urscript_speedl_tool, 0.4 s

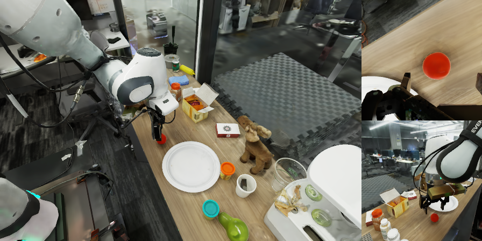R -83 580 495, 0 100 0, 6 0 100, 82. Camera 644, 0 72 69, 100 0 0

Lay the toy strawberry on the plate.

speedl(in_tool([0.003, -0.004, 0.049, 0.00, 0.00, 0.00]), a=5)
rq_move(0)
